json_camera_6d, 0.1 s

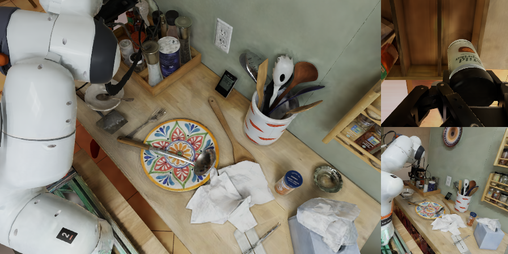R -340 -387 1025, -14 38 91, -71 60 -36, 50. Camera 824, 1 -49 -87
{"arm": {"position": [-0.340, -0.387, 1.025], "rotation": [0.690, 0.699, -0.186, -0.710, 0.603, -0.363], "gripper": 0.050}}

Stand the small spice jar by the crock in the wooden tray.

{"arm": {"position": [-0.343, -0.385, 1.045], "rotation": [0.683, 0.707, -0.186, -0.718, 0.603, -0.347], "gripper": 0.010}}
